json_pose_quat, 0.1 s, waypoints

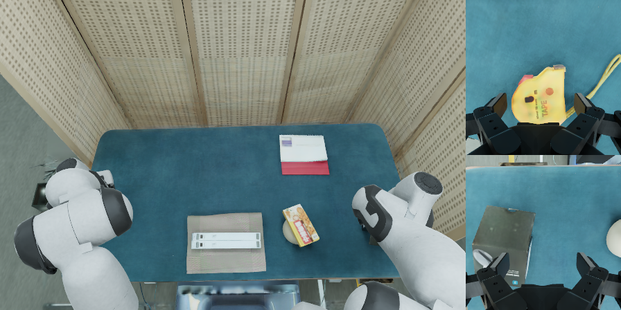R 345 -487 183, 0 0 -100, -1 100 0, 85. L 477 544 33, 0 -1 -100, -90 -43 0, 85. Camera 50 -13 1170, 50 2 -87, 0 -100 -2
{"right": {"position": [0.345, -0.487, 0.183], "rotation": [0.002, 0.005, -1.000, 0.000], "gripper": 0.085}, "left": {"position": [0.477, 0.544, 0.033], "rotation": [0.003, 0.846, -0.533, 0.001], "gripper": 0.085}}

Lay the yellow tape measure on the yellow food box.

{"right": {"rotation": [0.003, 0.004, -1.000, 0.000]}, "left": {"position": [0.481, 0.546, 0.028], "rotation": [0.002, 0.845, -0.535, 0.000]}}
